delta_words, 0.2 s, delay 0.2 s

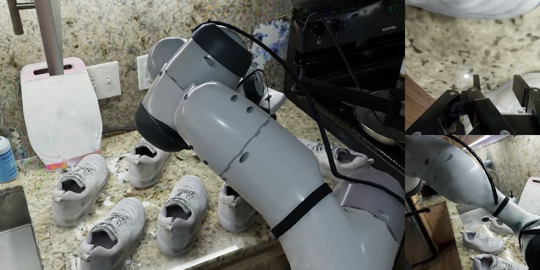R 216 798 1061, 44 90 -3, -2 4 100, 45. Camera 883, 0 57 82, 100 0 0

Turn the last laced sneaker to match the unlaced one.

R right 57 up 3 away 6 tipnear 1 cw 14 tipright 5 open 1
